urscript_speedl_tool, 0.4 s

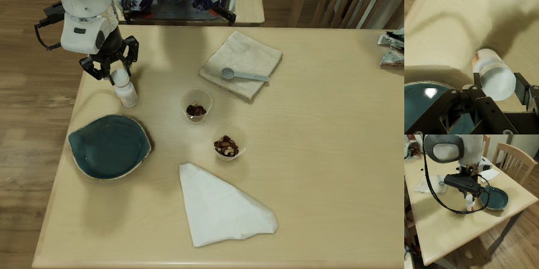R -203 534 433, 0 100 2, 81 -1 58, 44. Camera 641, 2 89 45, 100 -2 0

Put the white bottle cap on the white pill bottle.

speedl(in_tool([-0.001, 0.000, -0.001, 0.00, 0.00, 0.00]), a=5)
rq_move(243)
